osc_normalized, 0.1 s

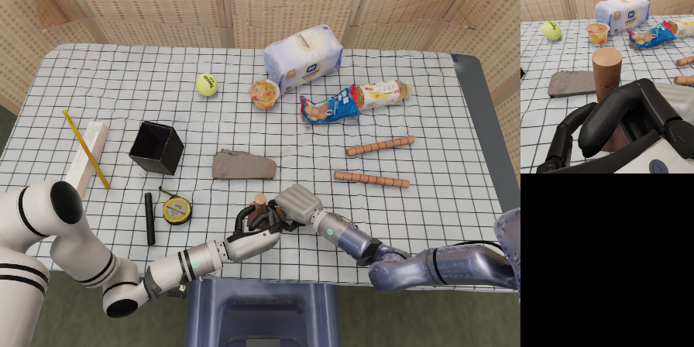R 294 -36 7, -33 51 -80, 83 56 2, 10, tips -5 96 111, -20 107 139, -22 77 84, -37 81 73, -51 82 59. L 297 11 126, 84 -10 -54, -12 -99 0, 22, tips -4 93 120, 16 115 145, 16 79 82, 31 83 70, 47 86 60. Camera 142 7 739, 36 1 -93, 1 -100 -1

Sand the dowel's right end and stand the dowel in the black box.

[0.000, 0.000, 0.000, 0.000, 0.000, 0.000, 0.79, 0.000, 0.000, 0.000, 0.000, 0.000, 0.000, 0.000, 0.000, 0.000, 0.000, 0.000, 0.000, 0.000, 0.000, 0.000, -0.012, -0.021, 0.002, 0.004, -0.006, 0.002, 1.00, 0.000, 0.000, 0.000, 0.000, 0.000, 0.000, 0.000, 0.000, 0.000, 0.000, 0.000, 0.000, 0.000, 0.000, 0.000]
